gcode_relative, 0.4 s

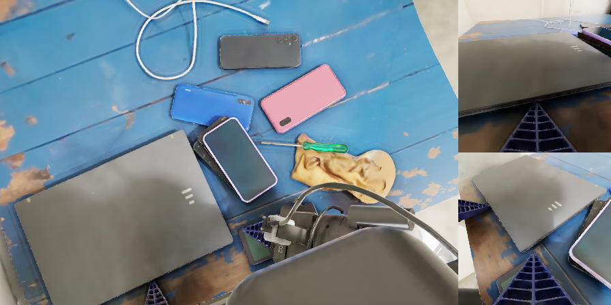R 174 -16 43, 40 74 -54, 84 -53 -9, 0. L 145 192 7, 95 -16 -28, -16 -99 0, 0. Camera 180 19 997, 15 -6 -99, -38 -93 0

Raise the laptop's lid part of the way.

T1 G91 G1 X-0.7 Y5.8 Z-2.6 A-0.6 B-4.3 C2.5 S0.0
T2 G91 G1 X5.0 Y-0.1 Z27.7
